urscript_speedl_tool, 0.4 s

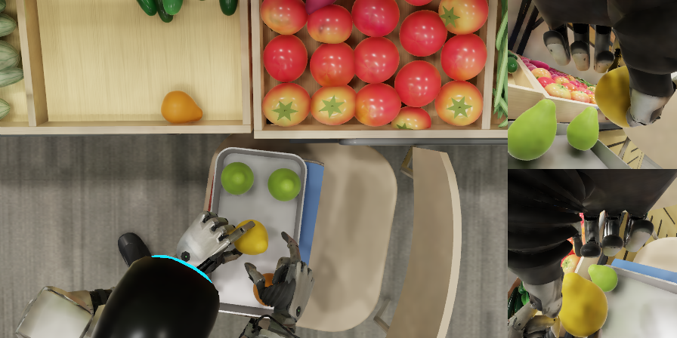R -88 1102 -211, -66 50 56, -73 -26 -63, 63, tips -14 -71 143, -14 -151 138, 5 -90 99, 16 -92 90, 31 -98 80. L -133 1140 -187, 73 67 14, 34 -54 77, 51, tips -20 75 139, -19 141 134, -3 95 93, 11 99 86, 25 101 78. Camera 1457, -10 99 -6, 100 10 0

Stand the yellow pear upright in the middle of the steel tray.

speedl(in_tool([0.005, -0.003, 0.019, 0.03, 0.00, 0.05]), a=5) # right
rq_move(74) # right
set_thumb([0.004, -0.009, 0.000]) # right
set_index([0.004, 0.014, 0.003]) # right
set_middle([0.000, 0.000, 0.000]) # right
set_ring([0.000, 0.000, 0.000]) # right
set_little([0.000, 0.000, 0.000]) # right
speedl(in_tool([0.000, 0.000, 0.000, 0.00, 0.00, 0.00]), a=5) # left
rq_move(99) # left
set_thumb([0.000, 0.000, 0.000]) # left
set_index([0.000, 0.000, 0.000]) # left
set_middle([0.000, 0.000, 0.000]) # left
set_ring([0.000, 0.000, 0.000]) # left
set_little([0.000, 0.000, 0.000]) # left
